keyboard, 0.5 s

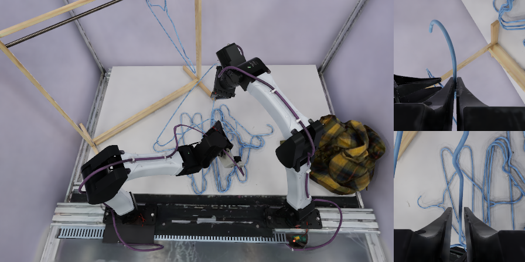R 47 720 561, -30 82 49, 93 37 -5, 17. L 57 770 457, 46 43 77, -57 82 -11, 4. Camera 962, -3 87 49, 100 3 0

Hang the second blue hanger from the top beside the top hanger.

R> d38 r35 s27 k1 q1 l2 L> a36 r17 w12 q4 l12 x4
